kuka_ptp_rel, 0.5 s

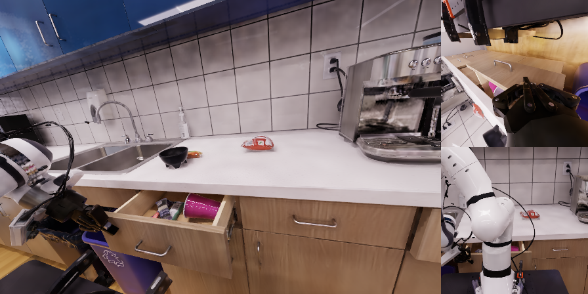R joints 72 33 -25 -144 -41 145 83, 318 156 -84, 22 -62 -75, 3 77 -63, 0. Camera 84 -306 245, 90 32 -30, 30 -95 -13

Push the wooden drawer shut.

PTP_REL {A1 4.23, A2 15.23, A3 -7.68, A4 11.06, A5 -2.71, A6 4.60, A7 18.70}
GRIP(0.1)
